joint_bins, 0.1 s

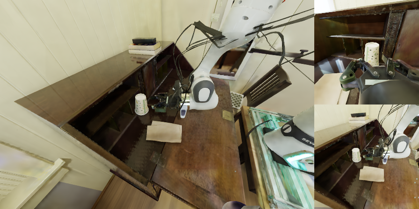R joints -25 32 21 -135 155 112 -4, 652 62 80, 95 30 -10, 30 -95 0, 69. Camera 413 412 454, 35 -64 -69, -90 -44 -5

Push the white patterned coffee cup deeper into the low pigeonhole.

128 128 128 130 128 132 130 108
